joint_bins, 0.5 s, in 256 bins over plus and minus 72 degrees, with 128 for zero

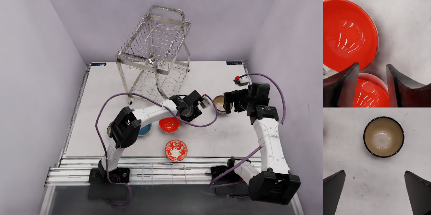R joints -9 59 55 -38 -17 -19, 294 -314 209, 75 17 -64, 27 -96 7, 85. L joints -57 122 101 -41 -8 7, 289 -95 86, 37 -32 -87, -85 -50 -18, 41. Camera -173 18 949, 52 2 -86, -1 -100 -3

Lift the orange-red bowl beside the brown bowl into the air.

128 128 128 128 128 128 255 128 140 137 131 128 128 120
